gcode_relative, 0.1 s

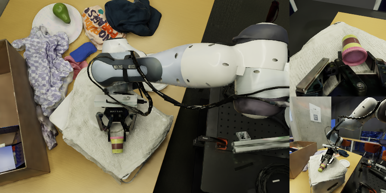R 647 210 175, -16 82 -55, 98 19 0, 50. Camera 513 372 1274, 6 -29 -96, -98 -19 0

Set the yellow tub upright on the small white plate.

G91 G1 X-0.2 Y-0.1 Z4.6 A-0.2 B-0.8 C0.4 S10.6
